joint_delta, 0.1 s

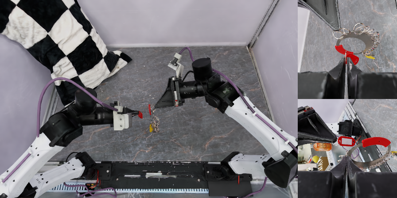R joints 37 72 71 -29 -46 38, 176 0 321, 5 94 -33, 48 -31 -82, 1. L joints -43 46 61 -37 31 44, 143 76 321, 21 -92 -32, -87 -2 -50, 1. Camera -164 9 963, 49 3 -87, 1 -100 -3

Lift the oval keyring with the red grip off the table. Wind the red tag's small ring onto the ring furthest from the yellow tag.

R500500500500500500499 L500500500500500500499
